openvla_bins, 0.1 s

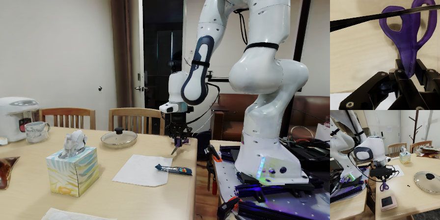R 67 166 831, 2 97 23, 94 6 -34, 23. Camera 408, 1 -97 -23

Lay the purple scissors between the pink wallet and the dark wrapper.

128 131 128 128 128 128 1
